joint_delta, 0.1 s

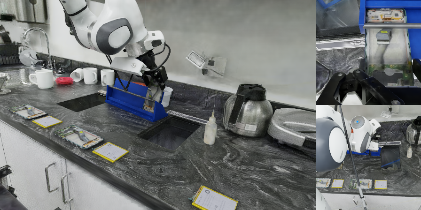R joints 14 14 -16 -132 14 179 -10, 654 -53 126, 54 -6 -84, 11 99 0, 75. Camera 13 -468 324, 80 49 -34, 55 -83 7

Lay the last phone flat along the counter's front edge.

R514488485491493502507460
